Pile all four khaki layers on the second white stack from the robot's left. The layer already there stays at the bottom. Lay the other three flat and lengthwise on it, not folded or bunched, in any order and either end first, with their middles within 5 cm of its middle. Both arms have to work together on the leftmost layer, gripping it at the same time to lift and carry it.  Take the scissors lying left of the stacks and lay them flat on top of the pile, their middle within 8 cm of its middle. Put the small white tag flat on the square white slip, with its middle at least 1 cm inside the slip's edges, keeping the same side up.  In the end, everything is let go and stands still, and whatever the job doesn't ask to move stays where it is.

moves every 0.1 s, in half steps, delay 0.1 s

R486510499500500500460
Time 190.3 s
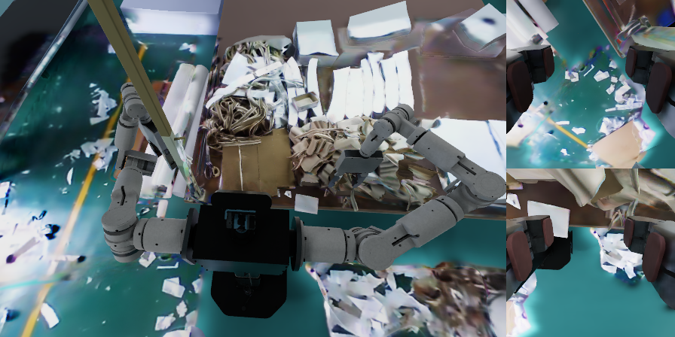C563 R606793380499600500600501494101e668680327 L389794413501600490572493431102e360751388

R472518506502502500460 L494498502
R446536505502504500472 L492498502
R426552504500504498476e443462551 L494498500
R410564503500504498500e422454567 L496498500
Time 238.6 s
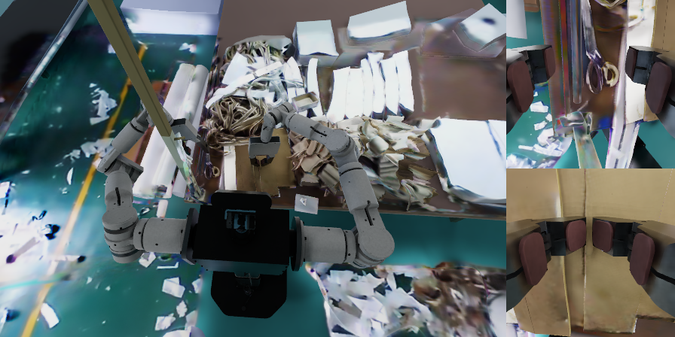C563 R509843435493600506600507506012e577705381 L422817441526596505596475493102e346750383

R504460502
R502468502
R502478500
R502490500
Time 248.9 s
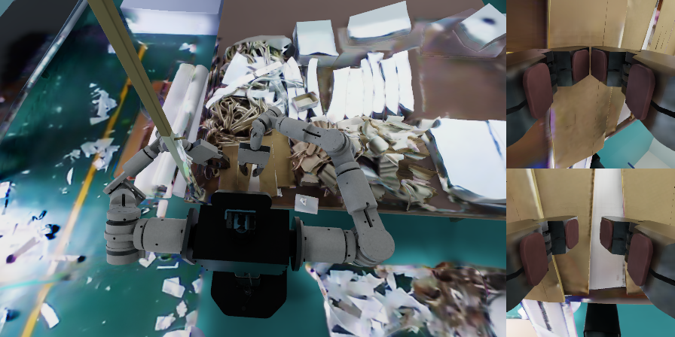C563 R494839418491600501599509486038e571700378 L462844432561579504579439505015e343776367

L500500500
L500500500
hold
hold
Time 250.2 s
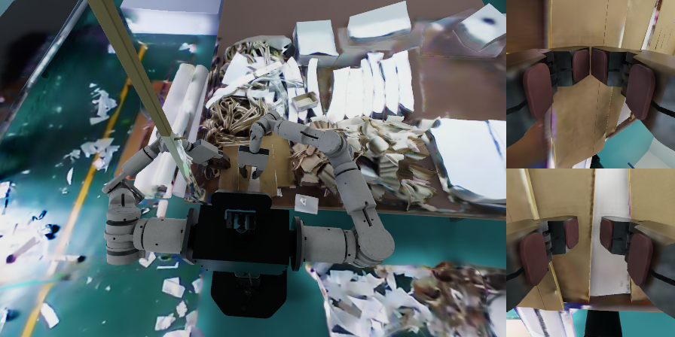C563 R494845417491600500599509485038e570704379 L463844432561579504579439505015e342775367

R500504500500500500487e510510505
Re510510505
R496502498
R500504500500500502490
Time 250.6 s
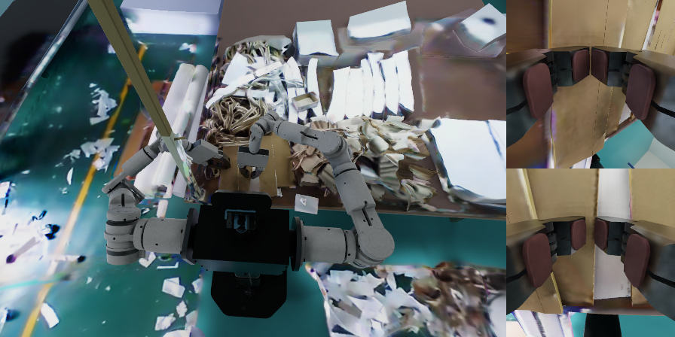C563 R494846417492600501599508486022e570705380 L463844432561579504579439505015e342775367

R500504500500500500490
R502504498500500500505
R500504498
hold
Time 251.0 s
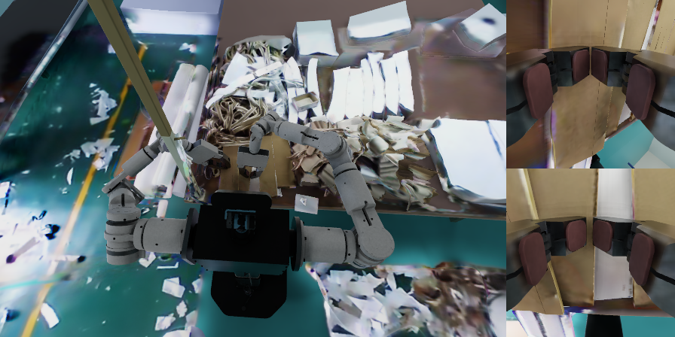C563 R493847417491600501599509486012e570706380 L463844432561579504579439505015e342775367

R500502500
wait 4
R510500501500494498500
R518500503500490496500
R510500503
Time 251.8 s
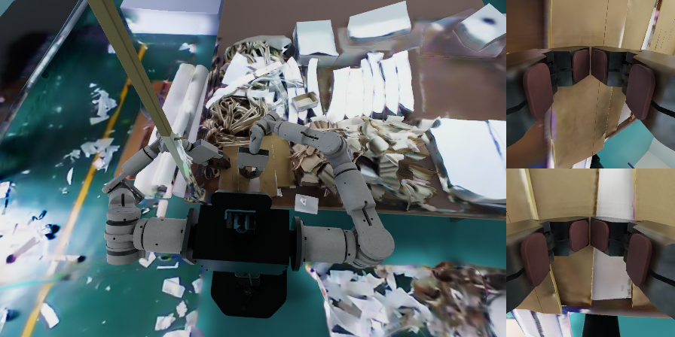C563 R493847417491600501599509489012e570706380 L463844432561579504579439505015e342775367

R510500501500496496500
R514500501500492496500
R512500503500492498500
R512500503500494498500
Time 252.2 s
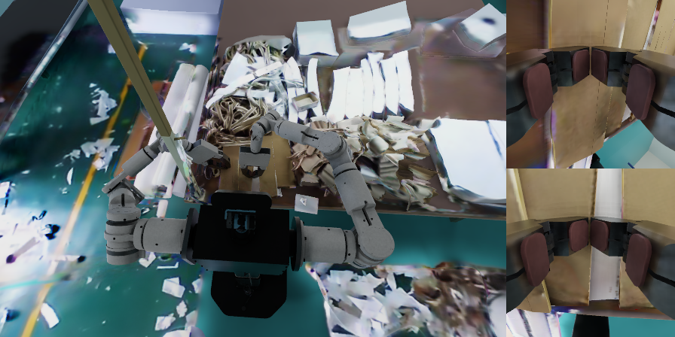C563 R497847418493600500600507494012e570706380 L463844432561579504579439505015e342775367

R510500501500494496500
R510500501
R508500502500496498500
R508500502500494498500
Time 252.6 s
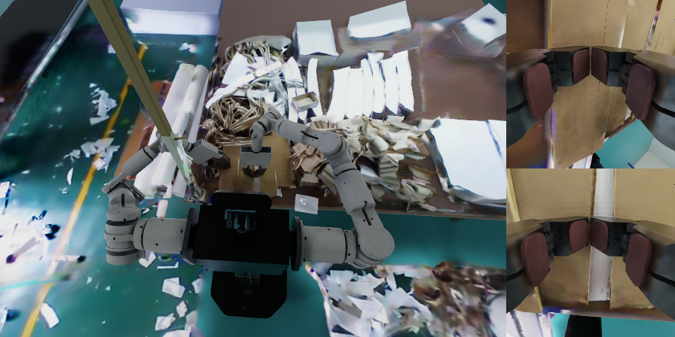C563 R499847418496600500600504497012e570706380 L463844432561579504579439505015e342775367

R508500502
R508500502500496498500
R506500502
R504500500500498500500
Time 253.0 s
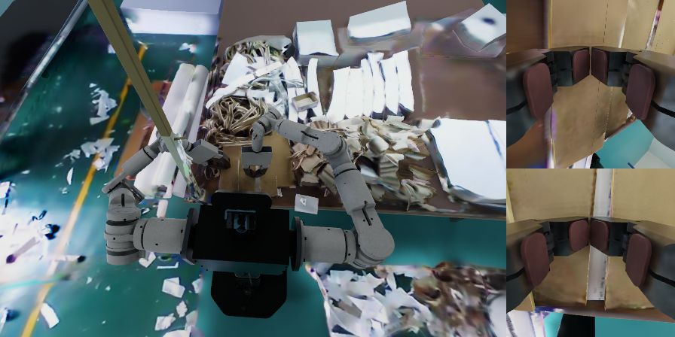C563 R501847418497600499600503501012e570706380 L463844432561579504579439505015e342775367

R506500502500498498500
R506500502
R502500500502498500500
R504500500500496500500
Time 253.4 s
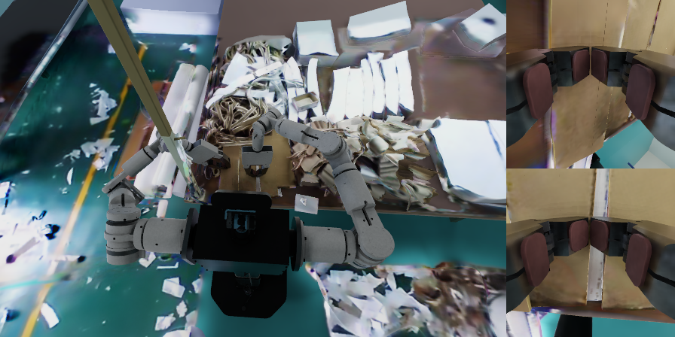C563 R502847419498600500600502502012e570707380 L463844432561579504579439505015e342775367

R506500500
R504502502500498498500
R504500502
R504500500500498500500
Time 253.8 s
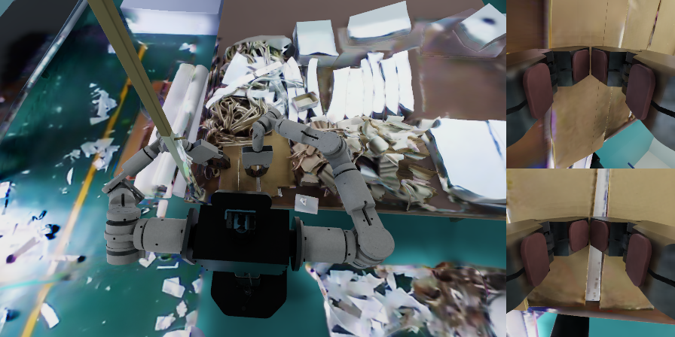C563 R503847419498600499600502504012e570706380 L463844432561579504579439505015e342775367

R506500500500496500500
R506500500
R504500502500498498500
hold
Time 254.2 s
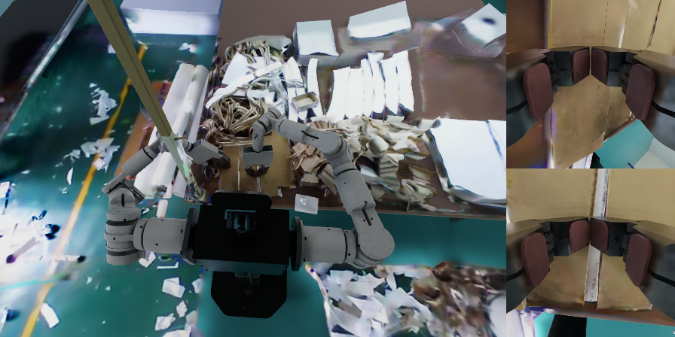C563 R504847419499600500600501506012e570706380 L463844432561579504579439505015e342775367

hold
hold
hold
hold
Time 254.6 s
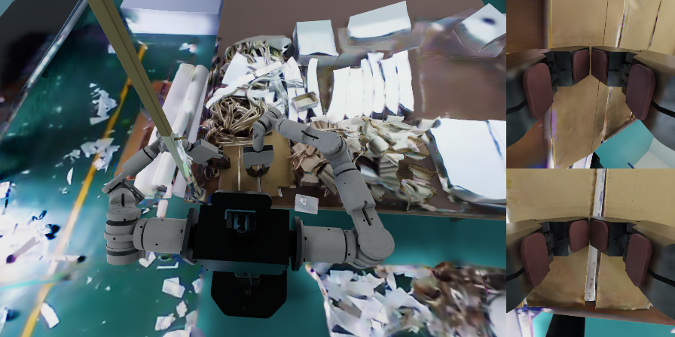C563 R504847419499600499600501506012e570706380 L463844432561579504579439505015e342775367

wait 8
R500492500
R500484500
R500480500
R498476500
R501482510502500502527
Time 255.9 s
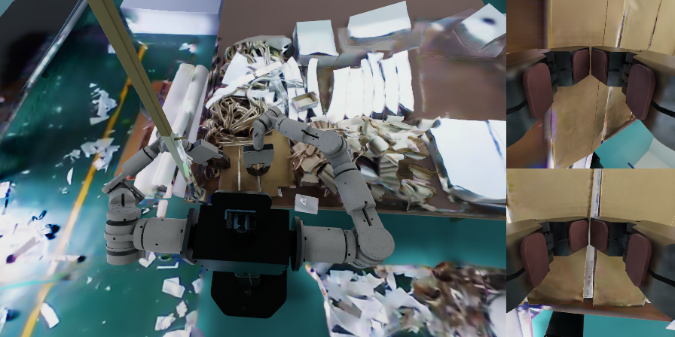C563 R505844420500600500600500506012e571705380 L463844432561579504579439505015e342775367

R505490520502500504527
R510494531502500504506
R513492543504502506500
R513494547506502508500
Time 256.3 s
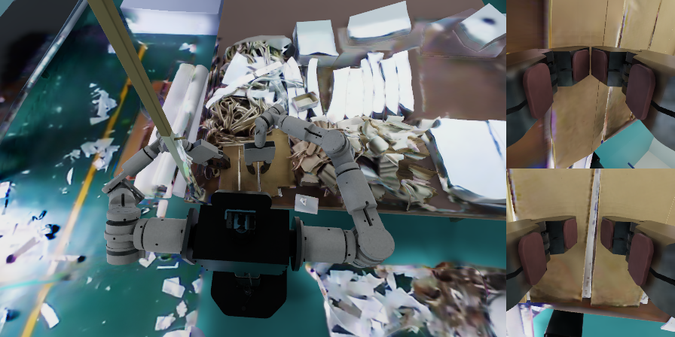C563 R506842424497600501600502507039e573704380 L463844432561579504579439505015e342775367

R515496547506500508500
R512496535
R510498525502502502500
R503500512
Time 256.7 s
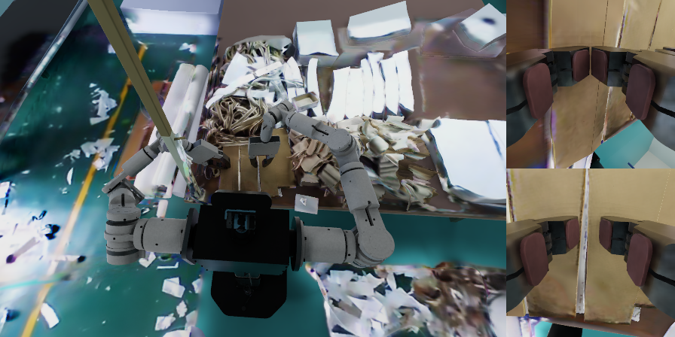C563 R508841433493600505600507506037e578704381 L463844432561579504579439505015e342775367

hold
hold
hold
hold
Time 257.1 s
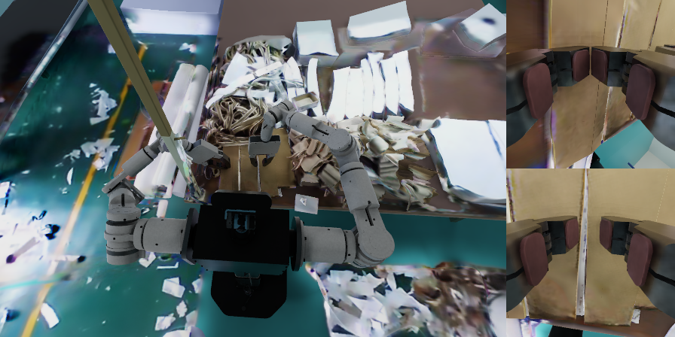C563 R508840434493600505600507506037e578704381 L463844432561579504579439505015e342775367

hold
R500506498
R500510498
R502514500
R502516500
R502514498
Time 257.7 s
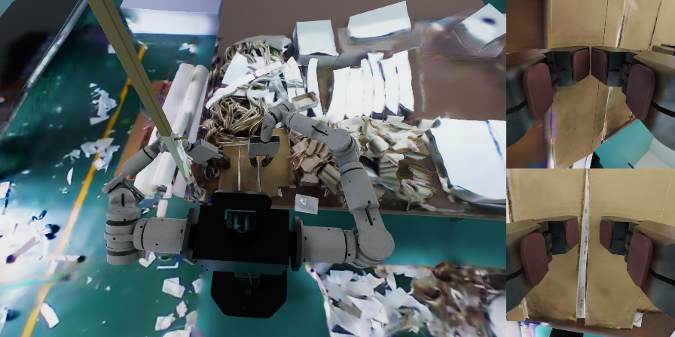C563 R508842434492600506600507506037e579705381 L463844432561579504579439505015e342775367

R502512500
R500510500
R500508500
R500508500500500500487
